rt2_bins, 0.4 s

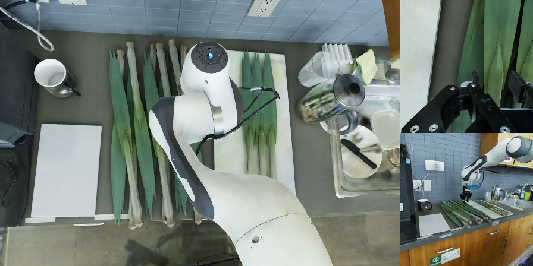R 695 25 197, 0 1 -100, -4 100 1, 42. Camera 489 141 998, 15 -16 -97, -16 -98 14

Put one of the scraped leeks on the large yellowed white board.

0 135 133 125 128 128 126 132
